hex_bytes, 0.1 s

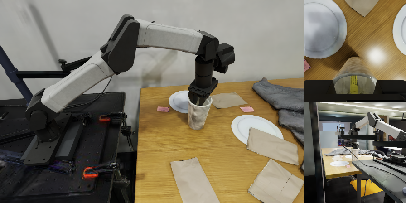R 146 434 490, 12 98 15, 76 0 -65, 20. Camera 554, -4 63 78, 100 6 0

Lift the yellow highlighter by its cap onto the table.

800800800800800800D39
